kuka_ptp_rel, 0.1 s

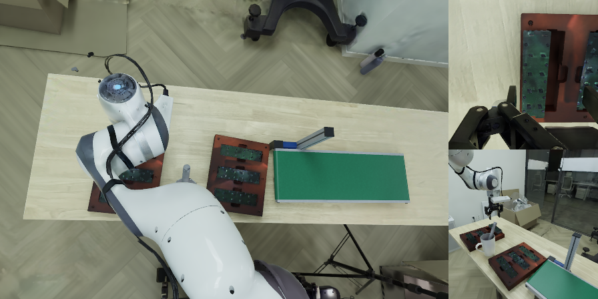R joints 20 51 7 -76 -6 126 -56, 669 318 154, -2 2 -100, -99 11 2, 75. Camera 454 204 1004, 20 -18 -96, -3 -98 18

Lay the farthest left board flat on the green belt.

PTP_REL {A1 0.31, A2 0.86, A3 -0.18, A4 0.64, A5 -0.23, A6 0.46, A7 0.08}
GRIP(75.6)
